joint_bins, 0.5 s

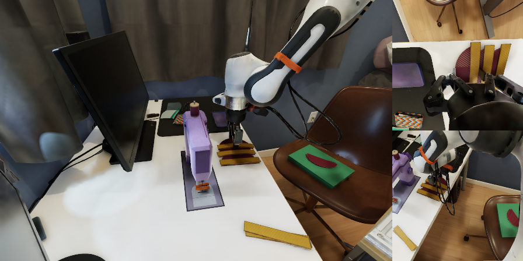R joints 14 38 14 -110 -17 146 -25, 532 284 15, -4 -2 -100, -91 42 3, 69. Camera 98 691 460, 74 -39 -55, -48 -88 -2

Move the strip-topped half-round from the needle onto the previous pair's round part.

128 128 128 128 127 128 130 169
